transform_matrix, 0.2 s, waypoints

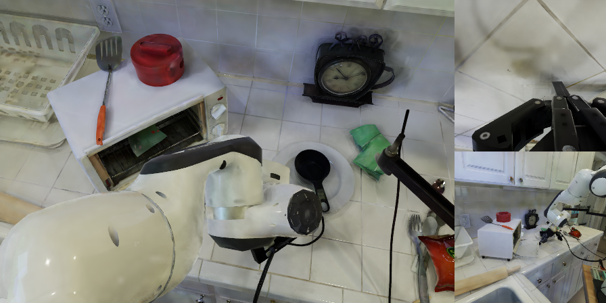R 510 -230 21, 54 14 -83, -25 97 0, 0. Camera 158 -102 792, 53 -17 -83, -33 -94 -2
matrix: -0.804 -0.248 0.541 0.510 -0.207 0.969 0.136 -0.230 -0.558 -0.003 -0.830 0.021; gripper: 0.000

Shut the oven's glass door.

matrix: -0.798 -0.237 0.554 0.515 -0.195 0.972 0.135 -0.235 -0.570 0.000 -0.822 0.021
